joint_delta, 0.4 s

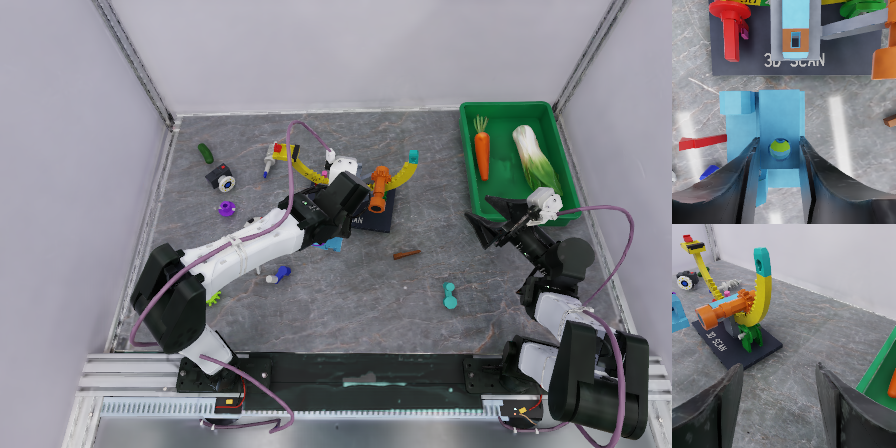R joints -14 65 11 68 -53 12, 295 -235 202, 76 64 14, 65 -76 0, 55. L joints -46 92 70 -35 -26 -28, 303 65 139, 66 -7 -75, -16 -99 -5, 28. Camera -149 24 948, 48 4 -88, 1 -100 -4

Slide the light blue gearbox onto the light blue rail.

R500500500500500500499 L504506509544509513485
